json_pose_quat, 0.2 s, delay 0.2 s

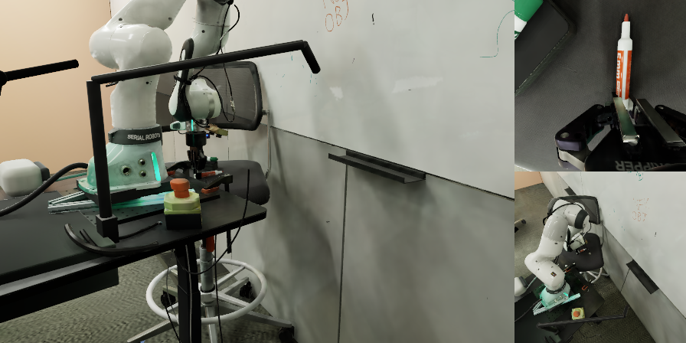R 338 272 -67, 0 0 -100, -16 -99 0, 18. Camera -445 -1053 385, 60 75 -28, 78 -63 0
{"arm": {"position": [0.338, 0.272, -0.067], "rotation": [0.002, 0.997, -0.080, 0.000], "gripper": 0.018}}

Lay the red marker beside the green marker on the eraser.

{"arm": {"position": [0.339, 0.283, -0.034], "rotation": [0.001, 0.995, -0.098, -0.002], "gripper": 0.000}}
